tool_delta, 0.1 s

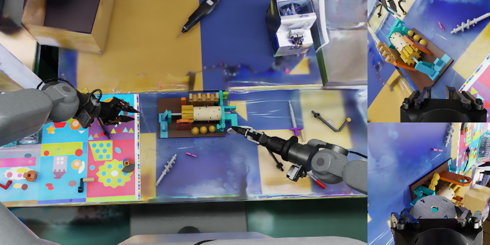R 184 1026 253, -70 54 46, -60 -80 2, 84. L -165 1019 304, 59 80 11, -58 52 -62, 31. Camera 1135, 0 96 26, 100 0 0

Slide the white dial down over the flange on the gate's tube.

R500494513499501500460 L498501495501499483501
